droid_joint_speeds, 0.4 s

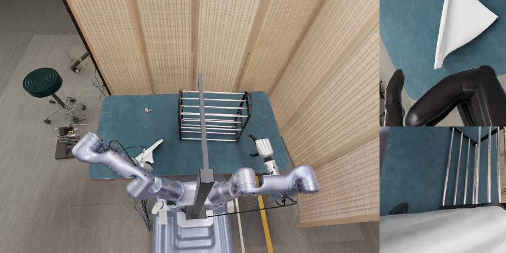R joints -2 -60 1 -98 -102 95 -4, 285 -349 232, 40 57 -72, 84 10 54, 105, tips -16 70 138, -19 160 139, -24 80 84, -36 82 69, -52 83 59. L joints -54 -42 18 -110 160 27 43, 207 330 110, 39 52 -76, -41 -64 -65, 103, tips 26 69 137, 35 157 139, 33 81 83, 46 84 68, 62 83 58. Camera -193 31 1306, 49 -1 -87, 0 -100 1

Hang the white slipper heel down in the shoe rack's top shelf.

[0.00, 0.00, 0.00, 0.00, 0.00, 0.00, 0.00, 0.01, 0.000, 0.000, 0.000, 0.000, 0.000, 0.000, 0.000, 0.000, 0.000, 0.000, 0.000, 0.000, 0.000, 0.000, 0.000, -0.30, -0.10, 0.23, -0.12, 0.00, -0.26, 0.22, 0.00, 0.000, 0.000, 0.000, 0.000, 0.000, 0.000, 0.000, 0.000, 0.000, 0.000, 0.000, 0.000, 0.000, 0.000, 0.000]
